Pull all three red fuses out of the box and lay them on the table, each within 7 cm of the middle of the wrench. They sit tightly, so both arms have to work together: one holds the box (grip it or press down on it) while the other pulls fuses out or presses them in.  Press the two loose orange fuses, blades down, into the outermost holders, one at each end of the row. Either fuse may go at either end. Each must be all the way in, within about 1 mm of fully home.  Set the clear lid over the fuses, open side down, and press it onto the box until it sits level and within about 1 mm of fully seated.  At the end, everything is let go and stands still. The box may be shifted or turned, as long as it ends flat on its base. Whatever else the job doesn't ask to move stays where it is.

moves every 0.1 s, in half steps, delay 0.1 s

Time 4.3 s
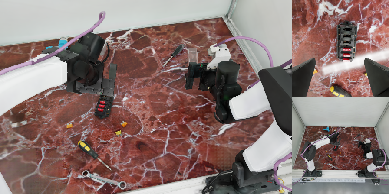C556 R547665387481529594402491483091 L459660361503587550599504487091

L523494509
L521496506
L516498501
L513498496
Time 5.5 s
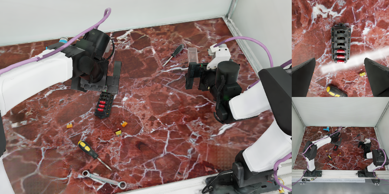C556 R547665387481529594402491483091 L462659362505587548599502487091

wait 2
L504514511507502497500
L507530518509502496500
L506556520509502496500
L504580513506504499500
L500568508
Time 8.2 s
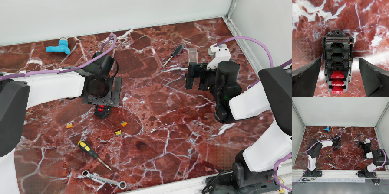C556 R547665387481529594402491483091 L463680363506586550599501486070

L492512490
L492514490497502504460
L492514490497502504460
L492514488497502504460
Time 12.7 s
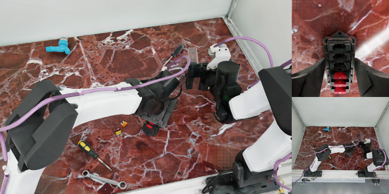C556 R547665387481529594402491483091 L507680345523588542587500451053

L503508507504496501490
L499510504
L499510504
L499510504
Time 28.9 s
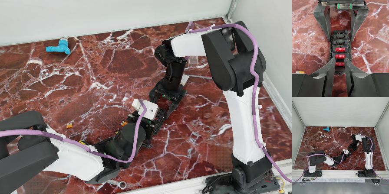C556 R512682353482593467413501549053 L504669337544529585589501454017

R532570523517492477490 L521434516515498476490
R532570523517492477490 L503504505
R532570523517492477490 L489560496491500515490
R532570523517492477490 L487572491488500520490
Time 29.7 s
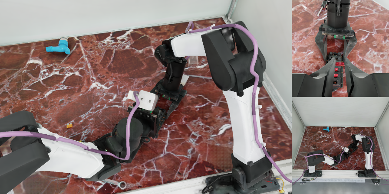C556 R512682353482593467413501549053 L508657341546515588589492455017

R532570523517492477490 L496508497
R532570523517492477490 L500502498
R532570525517492477490
R532570523517492477490 L502496500
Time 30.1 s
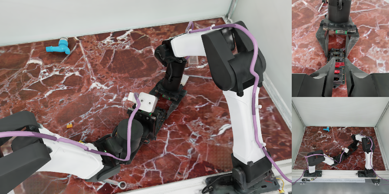C556 R512682353482593467413501549053 L507659340545517587589494455017

R532570523517492477490
R532570523517492477490 L502496500
R532570523517490477490
R532570523517490477490
R532570523517492477490 L481510480490500508490
R532570523517492477490 L463522460478500516490
R532570523517492477490 L456526453476502520490
R532570523517492477490 L448508441474502519490
R532570523517492477490 L445502436472500519490
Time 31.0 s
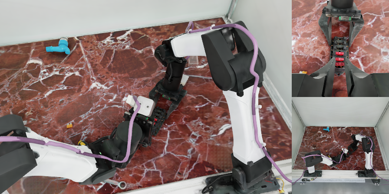C556 R512682353482593467413501549053 L502662336544527586589497455017

R532570523517492477490 L435510424467502522490
R532570523517490477490 L448512441474500517490
R532570523517490477490 L443520440471500521490
R532570523517492477490 L440528433467500524490
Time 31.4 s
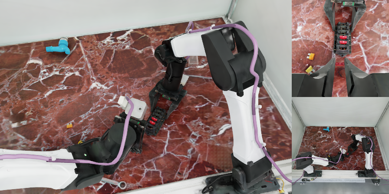C556 R512682353482593467413501549053 L495660327542539582589498455017

R532570523517492477490 L433526426464502526490
R532570523517492477490 L431516417460502525490
R532570523517492477490 L429518415458502526490
R532570523517492477490 L433522417458502526490
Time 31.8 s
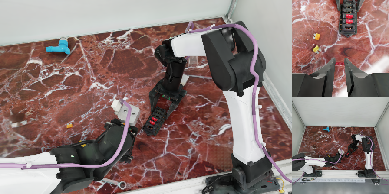C556 R512682353482593467413501549053 L485662317536557574590501456017

R532570523517492477490 L437516416459502524490
R532570523517490477490 L437508416459500522490
R532570523517490477490 L444502422462500519490
R532570523517492477490 L444508420462500517490
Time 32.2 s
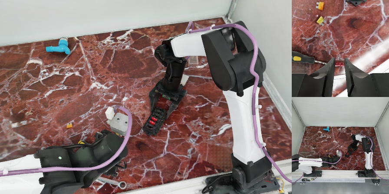C556 R512682353482593467413501549053 L476664306528573562589504455017

R532570525517492477490 L447514418462500515490
R532570523517492477490 L459514431469500510490
R532570523517492477490 L470524443476500506490
R532570523517492477490 L478532455484500501490
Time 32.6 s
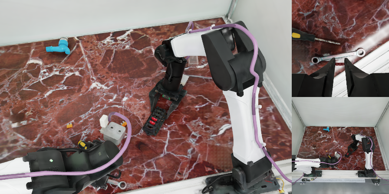C556 R512682353482593467413501549053 L471666297524582552589503455017

R532570523517492477490 L483536462488500500490
R532570523517490477490 L487536471492502498490
R532570523517490477490 L499526484497500493490
R532570523517492477490 L504522491500500492490
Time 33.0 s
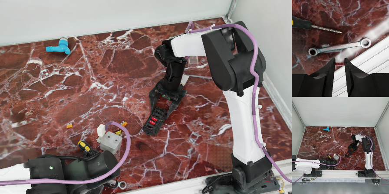C556 R512682353482593467413501549053 L467672293522585548589503454017

R532570525517492477490 L505518493499500494490
R532570523517492477490 L507510495499500494490
R532570523517492477490 L503510494
R532570523517492477490 L498514491498502500490
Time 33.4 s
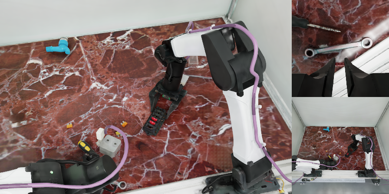C556 R512682353482593467413501549053 L468674292524584549589501454017

R532570523517492477490 L492516490
R532570523517490477490 L492512490497502504490
R532570523517490477490 L493510493
R532570523517492477490 L497506493
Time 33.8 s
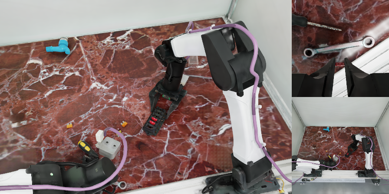C556 R512682353482593467413501549053 L467676292523584548589502454017

R532570523517492477490 L497506495
R532570523517492477490 L497504495
R532570523517492477490 L497504495
R532570523517492477490 L497504495
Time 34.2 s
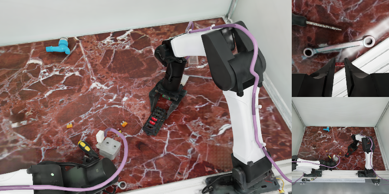C556 R512682353482593467413501549053 L467676291523585548589502454017

R532570523517490477490 L497504495
R532570523517490477490 L497502495
R532570523517492477490
R532570523517492477490
R532570523517492477490
R532570523517492477490 L498500498498500500521
R532570523517492477490 L498500498498500500521
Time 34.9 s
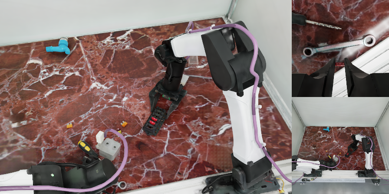C556 R512682353483593467413501549053 L466677291523585548589502454018

R532570523517490477490 L498500500498500500520
R532570523517490477490
R532570523517492477490
R532570523517492477490
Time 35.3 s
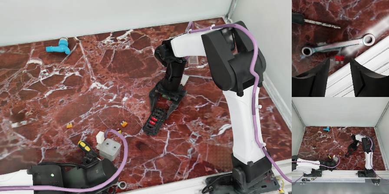C556 R512682353483593467413501549053 L467677290523585547588501453038

R532570523517492477490
R532570523517492477490 L501470506504502501500
R532570523517492477490 L504440513508502502500
R532570523517492477490 L528430534515502495487
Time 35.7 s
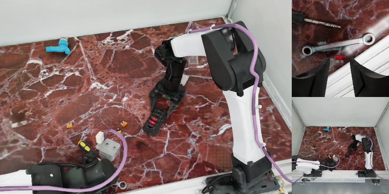C556 R512682353483593467413501549053 L466675290523586546588502453038

R532570523517490477490 L554428557525504487487
R532570523517490477490 L563444572531502486490
R532570523517490477490 L552460567529502487500
R532570525517492477490 L565456574532502484500
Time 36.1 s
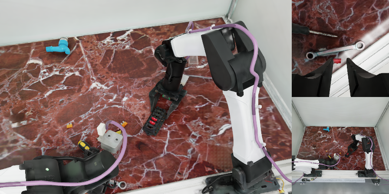C556 R512682353483593467413501549053 L471669295528581552588501452025

R532570525517492477490 L575446584537502479500
R532570525517492477490 L585442594541500478500
R532570523517492477490 L578444583537500479500
R532570523517492477490 L579442585539500477500
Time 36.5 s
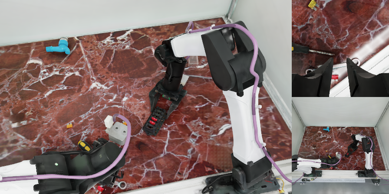C556 R512682353483593467413501549053 L479667304533573560587501451025

R532570523517492477490 L580438589540500475500
R532570523517492477490 L587436599544498474500
R532570523517490477490 L576438588539498477500
R532570523517490477490 L578434589540498475500
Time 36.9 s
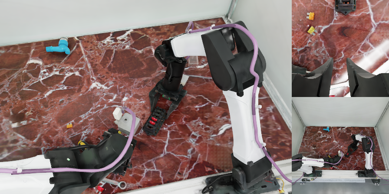C556 R512682353483593467413501549053 L487665313538562569587501451025

R532570525517492477490 L580428591542498474500
R532570523517492477490 L585428598544498472500
R532570523517492477490 L573434586540498475500
R532570523517492477490 L574436588540498475500
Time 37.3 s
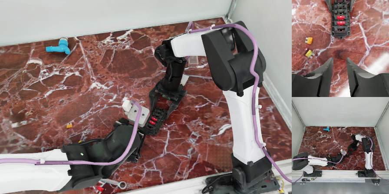C556 R512682353483593467413501549053 L495663322542551575587502450025

R532570523517492477490 L574438590540498473500
R532570523517490477490 L575442594540498473500
R532570523517490477490 L567446585537498477500
R532570523517490477490 L548456567528498481500
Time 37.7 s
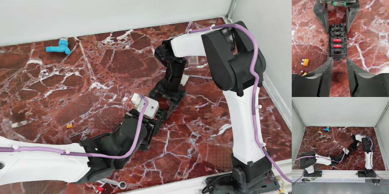C556 R512682353483593467413501549053 L502662331544540580587502451025

R532570523517492477490 L535464550522498484500
R532570523517492477490 L521476539514498489500
R532570523517492477490 L516486532510498492500
R532570523517492477490 L515490527510500492500
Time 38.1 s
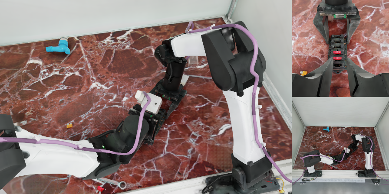C556 R512682353483593467413501549053 L504663336545535582587502452025

R532570523517492477490 L515486525510500492500
R532570523517492477490 L514486523507500493500
R532570523517490477490 L512490521507500495500
R532570523517490477490 L511494518507500495500
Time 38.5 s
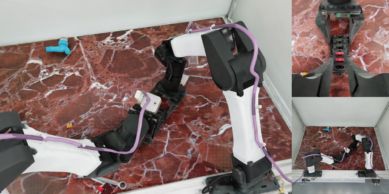C556 R512682353483593467413501549053 L504664338544534583588503453025

R532570525517490477490 L511496518505500497500
R532570523517492477490 L513492517507500495500
R532570523517492477490 L513484517507500495500
R532570523517492477490 L513484515507500495500
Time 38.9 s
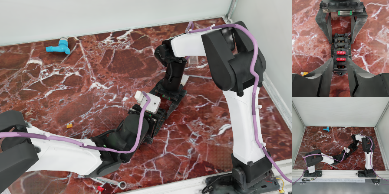C556 R512682353483593467413501549053 L503666338543535583588503453025

R532570523517492477490 L513482515507500495500
R532570523517492477490 L513482515507500495500
R532570523517490477490 L513482515507500495500
R532570523517490477490 L512482513505500493500
R532570523517492477490 L509486508505500495500
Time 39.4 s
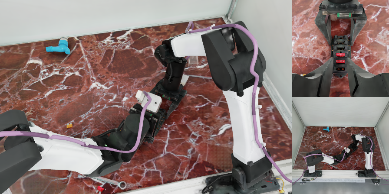C556 R512682353483593467413501549053 L504665339543534584588503453025

R532570523517492477490 L504492503
R532570523517492477490
R532570523517492477490
R532570523517492477490
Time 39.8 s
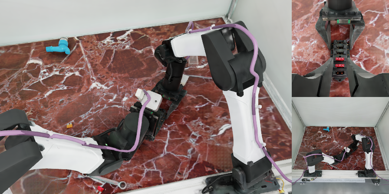C556 R512682353483593467413501549053 L505664340544531584588502453025

R532570523517490477490
R532570523517490477490 L502510500500500498500
R532570523517490477490 L504518503501500496500
R532570523517492477490 L502530502
R532570523517492477490 L498536500
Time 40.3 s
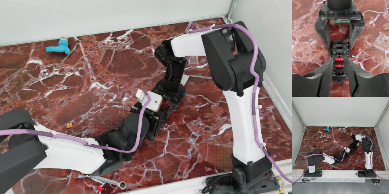C556 R512682353483593467413501549053 L506665340544531584588502453025

R532570525517492477490 L494534497500500500500
R532570523517492477490 L489534494498500502500
R532570525517492477490 L482540488495500507500
R532570523517492477490 L476548485491502513500
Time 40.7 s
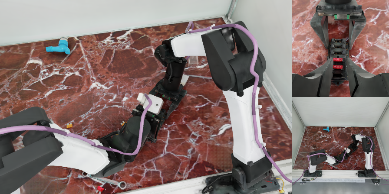C556 R512682353483593467413501549053 L507669341544530584588502453025

R532570523517490477490 L476542485491502513500
R532570523517490477490 L478536486492502511500
R532570523517492477490 L480532486492502509500
R532570525517492477490 L480532486492500509500
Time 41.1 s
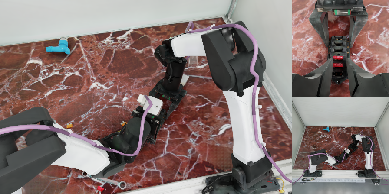C556 R512682353483593467413501549053 L506671341544531584588502453025

R532570523517492477490 L480532486492500509475
R532570523517492477490 L480530486492500509475
R532570523517490477490 L485530485492502509484
R532570523517490477490 L485530485492502509500
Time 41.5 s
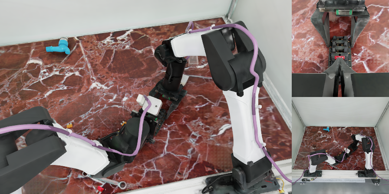C556 R512682353483593467413501549053 L505671341544530584588502453000

R532570523517490477490 L484530487492502511500
R532570523517490477490 L486528487492502511500
R532570523517490477490 L496490497500500500500
R532570523517490477490 L507448505509498487500
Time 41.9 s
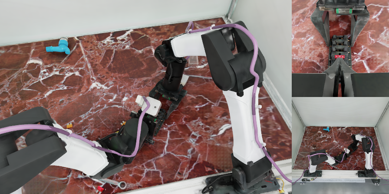C556 R512682353483593467413501549053 L505671341544530584588502453000

R532570523517490477490 L511436508512498482500
R532570523517490477490 L514428511514498478500
R532570523517490477490 L519424516515498476500
R532570523517490477490 L523420517515498474500
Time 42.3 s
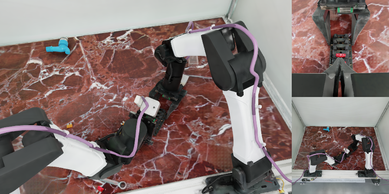C556 R512682353483593467413501549053 L504671340544531584588502453000

R532570523517490477490 L525416519517498475500
R532570523517490477490 L525412519518498473500
R532570523517490477490 L526410521518498471500
R532570523517490477490 L528406522518496471500
R532570523517490477490 L530404522520496471500
R532570523517490477490 L530402524520496469500
R532570523517490477490 L530402524520498469500
R532570523517490477490 L530402524520498469500
R532570523517490477490 L532402523520498469500
R532570523517490477490 L530402522520496469500
R532570523517490477490 L530402524520496469500
R532570523517490477490 L528408522518498471500
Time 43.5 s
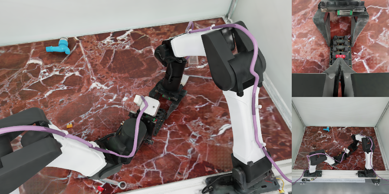C556 R512682353483593467413501549053 L505667341545527585588500453000

R532570523517490477490 L525426519515498476500
R532570523517490477490 L514456511509498485500
R532570523517490477490 L505484505504498493500
R532570523517490477490
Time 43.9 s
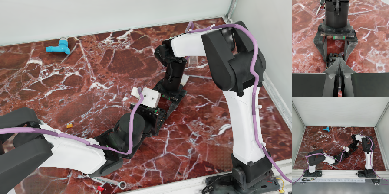C556 R512682353483593467413501549053 L509657343548516586588494453000

R532570523517490477490 L498506500
R532570523517490477490 L498508500
R532570523517490477490 L498510500
R532570523517490477490 L498510500
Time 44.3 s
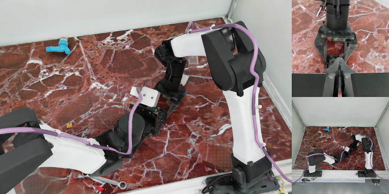C556 R512682353483593467413501549053 L509657343547516587588493453000

R532570523517490477490 L498510500
R532570523517490477490 L498510498
R532570523517490477490 L498510498
R532570523517490477490 L498510498
R532570523517490477490 L498510500
R532570523517490477490 L498510500
R532570523517490477490 L498510500
R532570523517490477490 L498508498
R532570523517490477490 L498508498
R532570523517490477490 L498508498
R532570523517490477490 L498508500
R532570525517490477490 L490508490491500513500
R532570523517490477490 L481506480485500524500
R532570523517490477490 L480510469482502527525
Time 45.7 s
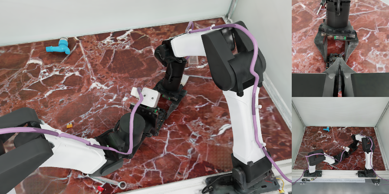C556 R512682353483593467413501549053 L508659343546519586588495454000

R532570523517490477490 L484496466485502524525
R532570523517490477490 L492492468489502516522
R532570523517490477490 L499498484494502509500
R532570523517490477490 L500496500500502500500
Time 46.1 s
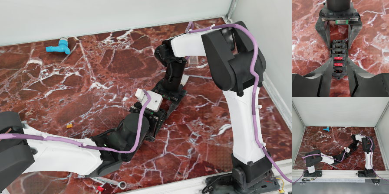C556 R512682353483593467413501549053 L505663338544532584588503453025

R532570523517490477490 L504490513504500493500
R532570523517490477490 L507488514506500491500
R532570523517490477490 L506494513504500493500
R532570523517490477490 L502500513503500496500
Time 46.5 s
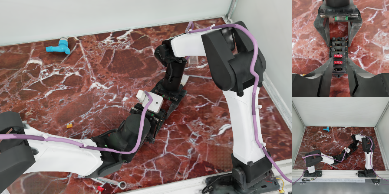C556 R512682353483593467413501549053 L505664338544533584588503452025

R532570523517490477490 L498500512
R532570523517490477490 L500496510
R532570523517490477490 L500494508
R532570523517490477490 L501492506
